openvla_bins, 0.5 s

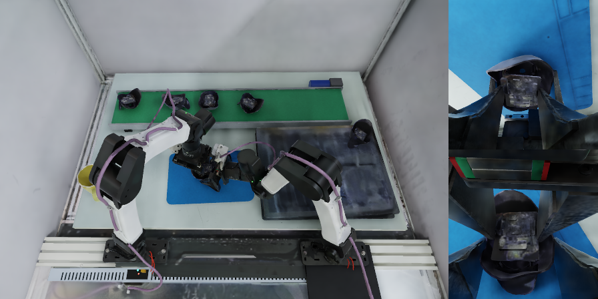R -60 76 1021, -92 -13 38, 31 -83 46, 76. L -74 60 995, -4 47 88, 35 -82 46, 39. Camera 950, -2 -50 -86

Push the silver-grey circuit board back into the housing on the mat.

128 128 128 128 128 128 187 129 129 129 128 128 128 84
